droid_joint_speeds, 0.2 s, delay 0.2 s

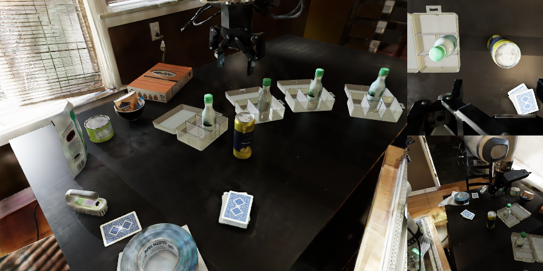R joints -44 3 37 -130 -2 133 -92, 517 -64 275, 0 0 -100, -100 3 0, 88. Camera 195 495 546, 49 -63 -60, -80 -60 -3

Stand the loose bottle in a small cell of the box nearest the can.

done
